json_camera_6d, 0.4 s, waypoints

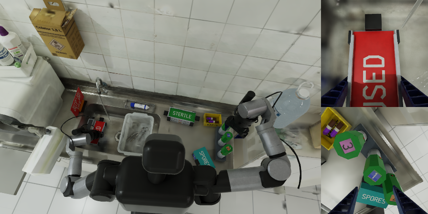R 397 147 1082, -1 46 89, 69 65 -33, 61. L -467 182 1421, 8 -10 99, 99 15 -7, 80. Camera 1239, 1 -47 -88
{"right": {"position": [0.397, 0.147, 1.082], "rotation": [0.726, -0.606, 0.325, 0.688, 0.646, -0.332], "gripper": 0.061}, "left": {"position": [-0.467, 0.182, 1.421], "rotation": [0.144, -0.983, -0.111, 0.986, 0.152, -0.067], "gripper": 0.080}}

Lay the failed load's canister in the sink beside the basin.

{"right": {"position": [0.397, 0.147, 1.082], "rotation": [0.726, -0.606, 0.325, 0.688, 0.645, -0.332], "gripper": 0.060}, "left": {"position": [-0.467, 0.187, 1.424], "rotation": [0.143, -0.985, -0.099, 0.986, 0.150, -0.070], "gripper": 0.094}}
